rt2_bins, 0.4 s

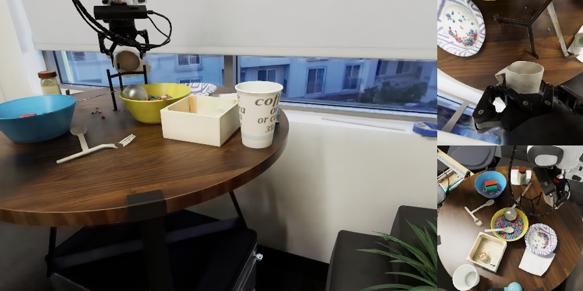R 625 377 95, 6 9 -99, -84 54 0, 80. Camera 153 -481 245, 64 64 -42, 70 -72 -2

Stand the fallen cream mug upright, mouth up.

0 132 130 131 114 127 137 141
